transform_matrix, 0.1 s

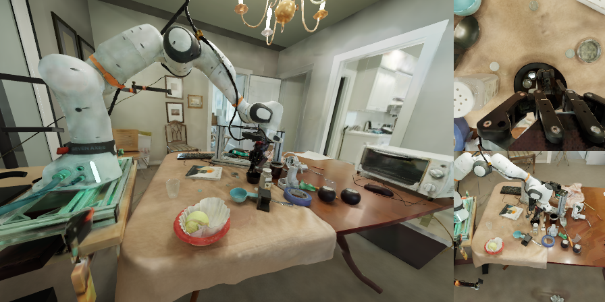R 644 -109 63, -27 3 -96, 11 99 0, 23. Camera 188 -659 323, 46 86 -24, 89 -46 6
matrix: -0.958 0.110 -0.266 0.644 0.106 0.994 0.026 -0.109 0.267 -0.003 -0.964 0.063; gripper: 0.023

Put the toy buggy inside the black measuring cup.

matrix: -0.964 0.109 -0.244 0.654 0.106 0.994 0.024 -0.111 0.245 -0.002 -0.969 0.031; gripper: 0.000
